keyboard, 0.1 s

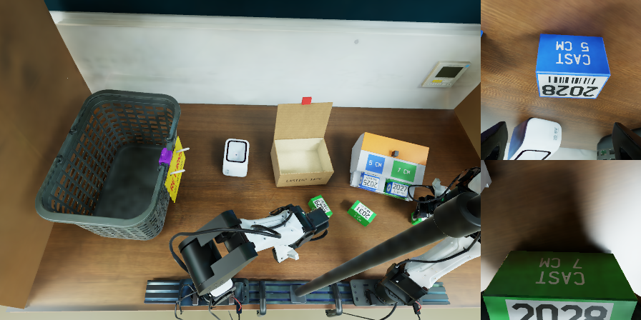R 679 908 355, -3 100 -3, 97 2 -25, 78. L 107 850 306, -28 84 46, -85 0 -52, 75. Camera 940, 3 84 54, 100 -4 0

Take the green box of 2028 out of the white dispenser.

R> a2 r1 w1 e1 x3
